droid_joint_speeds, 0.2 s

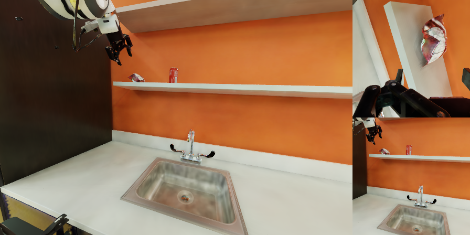R joints 12 -24 1 -122 0 150 112, 591 140 619, 77 17 -62, 64 -27 72, 87. Camera 18 -328 420, 95 26 -16, 27 -96 5

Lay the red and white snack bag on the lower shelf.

[-0.01, 0.00, 0.01, 0.00, 0.01, 0.00, 0.00, 0.02]
